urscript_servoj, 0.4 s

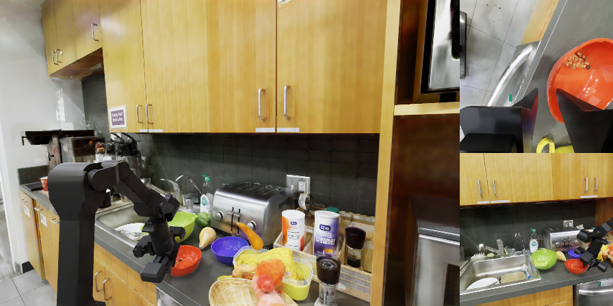R joints 27 99 55 -28 1 -89, 319 154 51, 29 12 -95, 86 41 31, 24. Camera -81 -402 491, 79 61 -12, 61 -79 -2
servoj([0.4635, 1.7305, 0.9586, -0.4845, 0.0205, -1.5534])
rq_move(184)

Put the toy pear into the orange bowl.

servoj([0.4601, 1.7171, 0.9726, -0.5109, 0.0151, -1.5486])
rq_move(189)
